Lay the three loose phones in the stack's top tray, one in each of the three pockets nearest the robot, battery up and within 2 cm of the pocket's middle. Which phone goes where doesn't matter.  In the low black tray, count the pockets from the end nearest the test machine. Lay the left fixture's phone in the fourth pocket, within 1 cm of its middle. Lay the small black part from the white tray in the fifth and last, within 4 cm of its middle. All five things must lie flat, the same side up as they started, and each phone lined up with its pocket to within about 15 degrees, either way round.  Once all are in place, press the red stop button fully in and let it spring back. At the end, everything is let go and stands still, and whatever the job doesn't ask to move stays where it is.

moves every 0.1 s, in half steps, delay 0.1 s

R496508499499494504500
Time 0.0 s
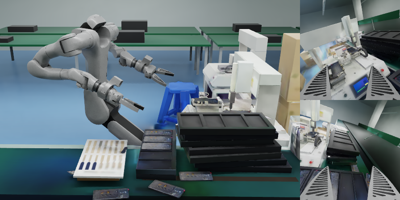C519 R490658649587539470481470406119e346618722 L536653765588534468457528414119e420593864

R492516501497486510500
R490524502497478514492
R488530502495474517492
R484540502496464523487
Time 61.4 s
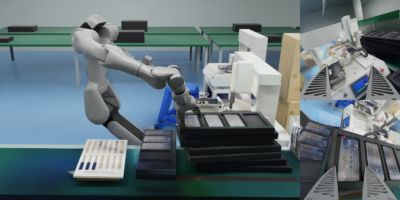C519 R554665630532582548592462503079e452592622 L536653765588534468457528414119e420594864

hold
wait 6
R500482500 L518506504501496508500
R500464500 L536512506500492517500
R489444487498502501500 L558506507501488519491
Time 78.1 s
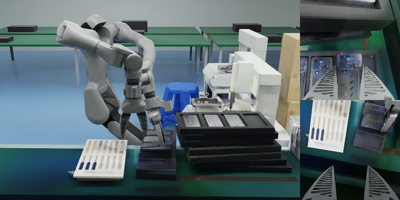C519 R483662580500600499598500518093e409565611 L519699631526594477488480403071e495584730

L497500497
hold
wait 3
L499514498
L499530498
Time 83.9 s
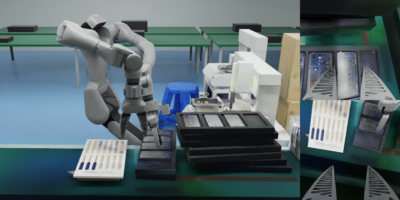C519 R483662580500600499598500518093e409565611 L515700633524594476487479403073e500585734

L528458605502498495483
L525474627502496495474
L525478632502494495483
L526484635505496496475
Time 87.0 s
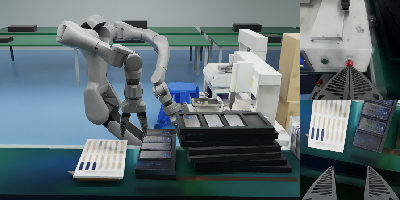C519 R483662580500600499598500518093e409565611 L559725699547589500499500400000e518586756

L504504501
L504502501
hold
L503502501
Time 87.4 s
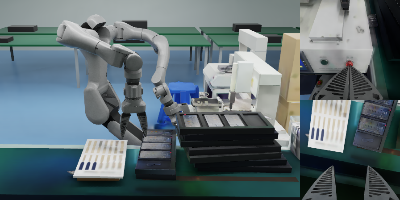C519 R483662580500600499598500518093e409565611 L560725699546589500499500400000e518586756

hold
L503502501
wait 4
L485484501500500500514
L467468502500500500506
L466434510500498500532
L473410519500498500527
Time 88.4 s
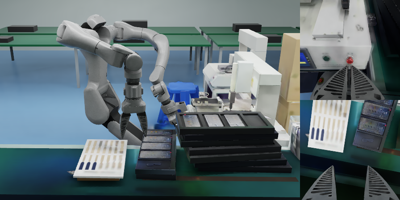C519 R483662580500600499598500518093e409565611 L554720700546589500498501400016e519581758

L484392525497498499540
L488386530497498499540
L493404526499498498540
L496426518499498498536
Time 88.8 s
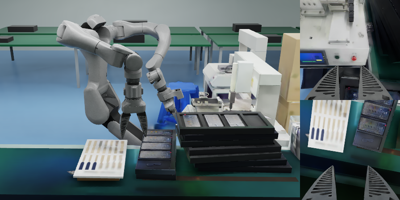C519 R483662580500600499598500518093e409565611 L550701705546589500498501400074e521568764

L499460509500498500522
L503482503500498500510
L503494501
hold
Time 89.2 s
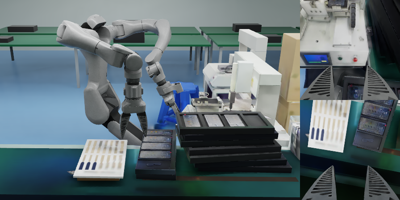C519 R483662580500600499598500518093e409565611 L550696706546589500499501400096e521563767

hold
hold
hold
hold
hold
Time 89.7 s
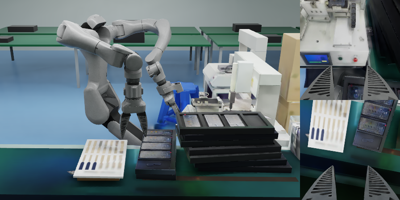C519 R483662580500600499598500518093e409565611 L550696706546589500499501400096e521562767

hold
hold
hold
hold
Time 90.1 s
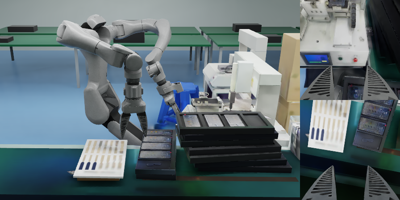C519 R483662580500600499598500518093e409565611 L550696706546589500499501400096e521562767

hold
hold
hold
hold
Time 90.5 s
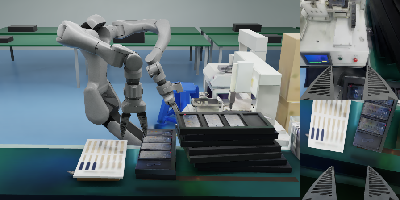C519 R483662580500600499598500518093e409565611 L550696706546589500499501400096e521562767

done
